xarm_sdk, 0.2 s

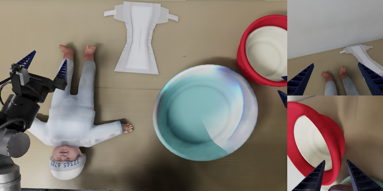R 484 -485 138, 51 -1 -86, -86 3 -51, 52. L 542 313 257, 93 -26 -24, -27 -96 -1, 103. Camera 321 9 970, 14 1 -99, 1 -100 -1
right.set_servo_cartesian([484.1, -485.2, 138.0, -149.6, 0.2, -92.1])
right.set_gripper_position(424)
left.set_servo_cartesian([541.7, 312.8, 257.2, -178.1, -76.0, -17.7])
left.set_gripper_position(850)

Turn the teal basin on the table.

right.set_servo_cartesian([458.0, -474.6, 167.1, -150.7, -0.2, -90.0])
right.set_gripper_position(431)
